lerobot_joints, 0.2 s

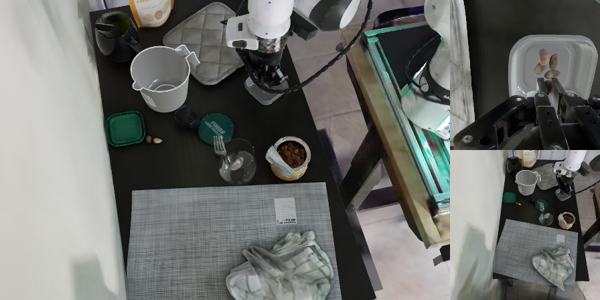R joints 71 -58 -103 -147 -81 124 0, 384 -134 41, 1 3 -100, -51 86 2, 12. Camera 607 496 1039, -9 -42 -90, -98 20 0
{"j1.pos": 71.2, "j2.pos": -58.3, "j3.pos": -102.7, "j4.pos": -146.7, "j5.pos": -81.0, "j6.pos": 123.6, "j7.pos": 0.5, "grip.pos": 13}

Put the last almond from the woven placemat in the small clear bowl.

{"j1.pos": 72.1, "j2.pos": -57.6, "j3.pos": -103.8, "j4.pos": -147.1, "j5.pos": -82.6, "j6.pos": 123.7, "j7.pos": 3.1, "grip.pos": 0}
